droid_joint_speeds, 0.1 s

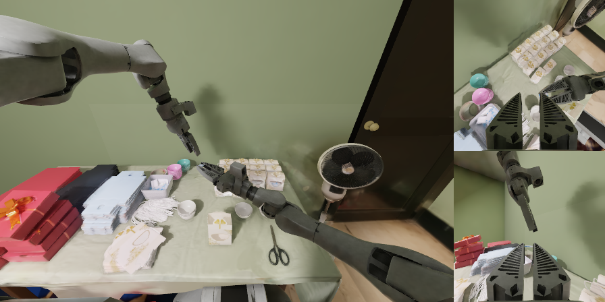R joints -45 -32 -53 -86 43 18 18, 458 139 217, 53 84 14, 85 -53 -1, 22. L joints -45 31 117 -59 -69 63 -57, 499 176 273, 15 -31 -94, -71 -69 12, 49. Base. Camera -127 24 599, 89 0 -46, 0 -100 0

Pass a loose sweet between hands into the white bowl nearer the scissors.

[-0.15, -0.91, 0.19, -1.09, 0.35, -0.85, -0.30, 0.84, 0.10, 0.08, -0.04, -0.36, 0.08, -0.43, 0.16, 0.54, 0.000, 0.000, 0.00]
